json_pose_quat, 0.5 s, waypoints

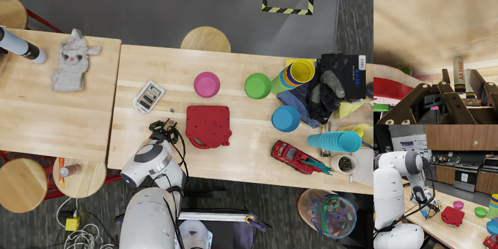R 515 92 33, 61 -36 -71, 50 86 0, 34. Camera 449 -3 963, 6 3 -100, -1 -100 -3
{"arm": {"position": [0.515, 0.092, 0.033], "rotation": [0.368, 0.242, 0.892, -0.099], "gripper": 0.034}}

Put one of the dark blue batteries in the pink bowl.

{"arm": {"position": [0.490, 0.112, 0.068], "rotation": [0.367, 0.254, 0.890, -0.091]}}
